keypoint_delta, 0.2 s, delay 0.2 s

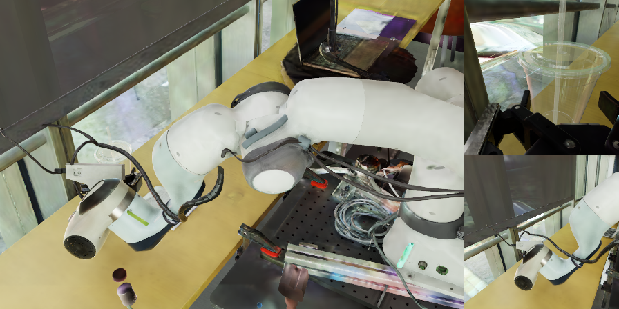R -306 869 1035, 1 19 98, 100 0 -1, 88. Camera 936, 0 62 78, 100 0 0

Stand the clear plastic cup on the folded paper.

R496505521499507496490505501
